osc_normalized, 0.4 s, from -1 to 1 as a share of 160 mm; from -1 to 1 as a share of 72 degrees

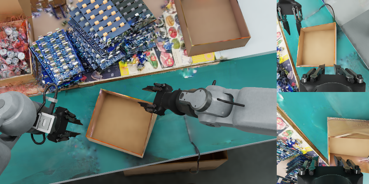R 540 -52 87, 46 49 -74, -85 50 -19, 43. L 459 150 148, 3 -41 -91, -87 44 -23, 26. Camera 176 33 1202, 32 -6 -94, -20 -98 0

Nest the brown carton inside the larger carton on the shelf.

[-0.023, 0.026, -0.005, -0.007, -0.003, 0.013, 0.01, -0.033, 0.043, 0.020, 0.000, 0.000, 0.000, 0.42]
